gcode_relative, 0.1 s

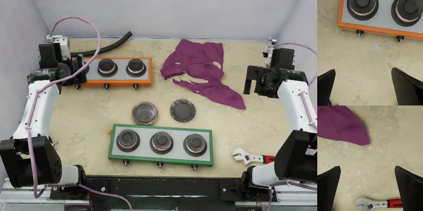R 337 -355 163, 54 -8 -84, -15 -99 0, 87. L 367 351 200, 70 11 -71, 15 -99 0, 87. Camera -175 32 962, 49 -1 -87, 1 -100 1

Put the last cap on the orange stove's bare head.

T1 G91 G1 X0.0 Y0.0 Z0.0 A0.0 B0.0 C0.0 S87.9
T2 G91 G1 X-3.6 Y3.9 Z0.1 A-0.1 B0.0 C0.5 S88.2
